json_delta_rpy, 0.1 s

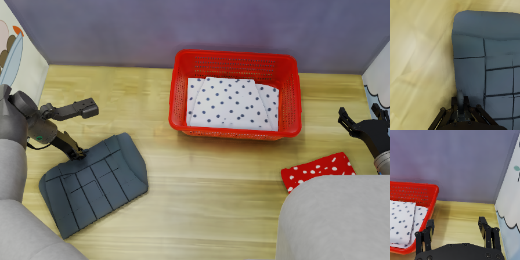R 462 -231 218, 95 14 -27, 14 -99 -2, 72. L 436 458 23, 2 -32 -95, -83 -54 17, 9. Camera 28 147 980, 45 0 -89, 0 -100 0

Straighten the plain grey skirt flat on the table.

{"left": {"position": {"x": 0.3, "y": 0.1, "z": -0.5}, "grip": 0.00}}
